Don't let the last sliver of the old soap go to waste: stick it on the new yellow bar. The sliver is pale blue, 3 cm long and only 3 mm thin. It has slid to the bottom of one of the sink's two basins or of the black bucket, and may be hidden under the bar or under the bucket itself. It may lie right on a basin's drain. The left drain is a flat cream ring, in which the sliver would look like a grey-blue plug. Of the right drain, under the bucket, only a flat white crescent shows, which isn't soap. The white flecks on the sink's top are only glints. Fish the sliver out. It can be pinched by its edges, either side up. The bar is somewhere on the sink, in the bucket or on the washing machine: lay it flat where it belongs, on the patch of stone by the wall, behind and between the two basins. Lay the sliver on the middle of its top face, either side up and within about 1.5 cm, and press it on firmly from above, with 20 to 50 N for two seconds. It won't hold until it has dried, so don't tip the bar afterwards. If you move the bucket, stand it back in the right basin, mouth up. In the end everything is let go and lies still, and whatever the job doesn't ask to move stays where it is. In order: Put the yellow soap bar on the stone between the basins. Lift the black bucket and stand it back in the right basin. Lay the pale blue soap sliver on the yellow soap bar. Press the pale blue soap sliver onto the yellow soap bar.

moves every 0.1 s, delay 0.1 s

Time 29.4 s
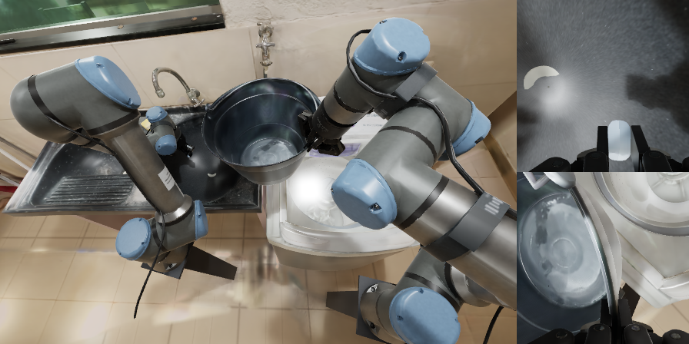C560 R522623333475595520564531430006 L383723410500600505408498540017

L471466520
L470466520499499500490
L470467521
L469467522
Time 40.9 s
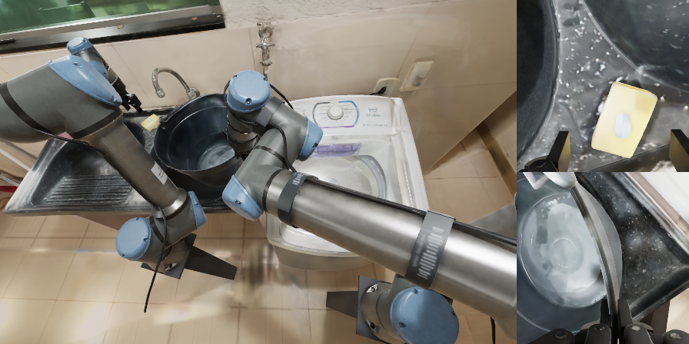C560 R466646346474594520564533430006 L338672438500600500407500537069

R442542520 L500498500
R447546521
R449548520
R459551519
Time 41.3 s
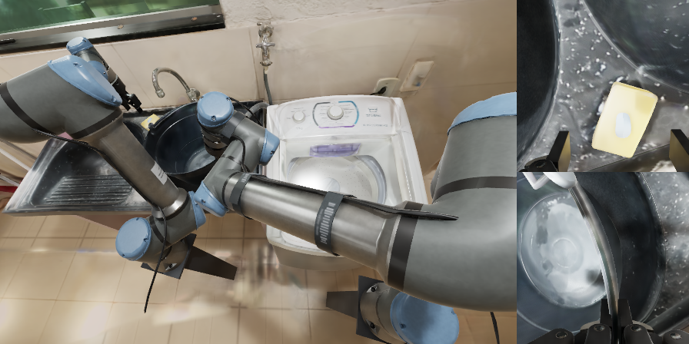C560 R446662354474594521564533430006 L338671438500600500407500537069

R466551518
R479551515
R486550514
R494547511
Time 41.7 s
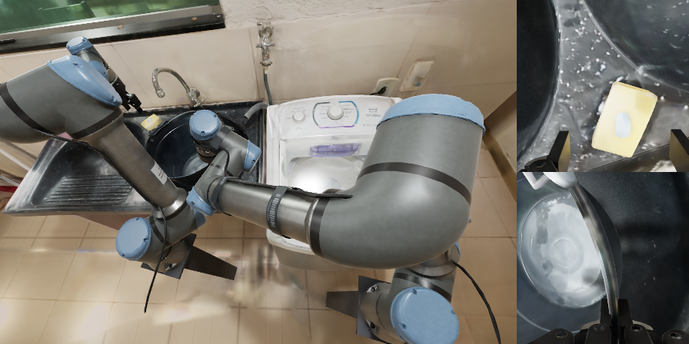C560 R437679359474594521563533430006 L338671438500600500407500537069

R497546510
R500542508
R502542508
R502533506
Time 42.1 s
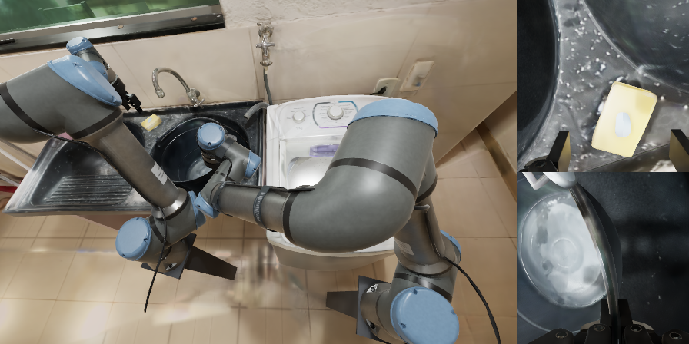C560 R436695363474594521563533430006 L338671438500600500407500537069

R501525504
R500512502
R501506500
hold
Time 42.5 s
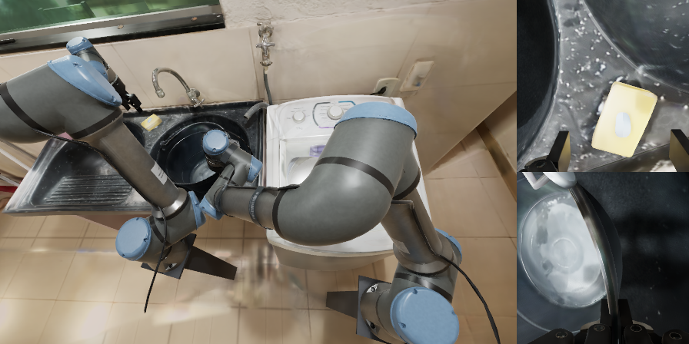C560 R436701364474594521563533430006 L338671438500600500407500537069

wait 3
R500501500
R500502500
R500503500
R500504500
R500504500
